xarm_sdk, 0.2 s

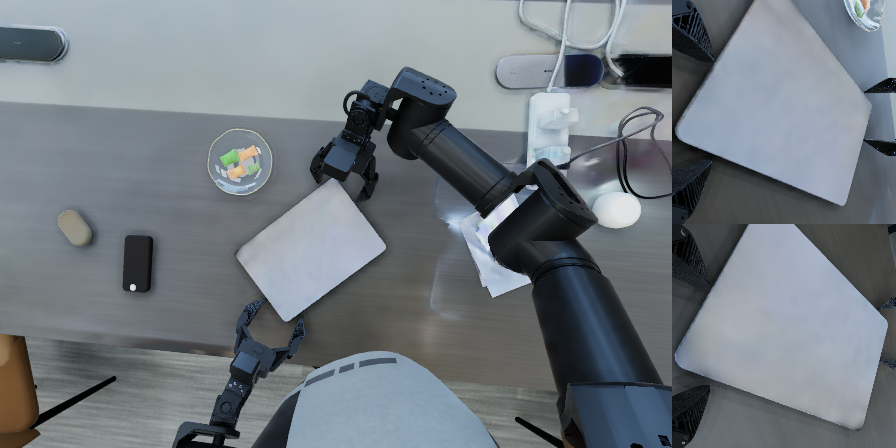R 355 -71 4, -44 45 -78, 72 69 0, 92. L 147 142 4, 51 -51 -69, -71 -70 0, 92. Camera 290 -98 787, 0 7 -100, -35 -94 -6
right.set_servo_cartesian([354.6, -71.2, 4.2, -179.7, -38.8, 133.5])
right.set_gripper_position(850)
left.set_servo_cartesian([146.7, 142.0, 4.4, 179.9, -46.4, -45.1])
left.set_gripper_position(850)

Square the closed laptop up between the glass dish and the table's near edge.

right.set_servo_cartesian([349.7, -69.1, -0.2, -179.6, -39.0, 133.4])
left.set_servo_cartesian([150.9, 140.6, 1.7, 180.0, -46.5, -45.2])
